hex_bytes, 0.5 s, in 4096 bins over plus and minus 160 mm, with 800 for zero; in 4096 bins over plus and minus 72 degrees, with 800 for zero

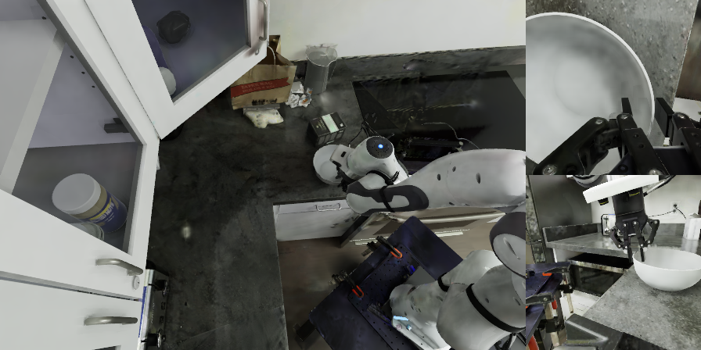R 297 972 472, -4 98 19, 18 19 -96, 30. Camera 1031, 0 89 46, 100 0 0

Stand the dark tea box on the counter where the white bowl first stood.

8028018048037FD800A89
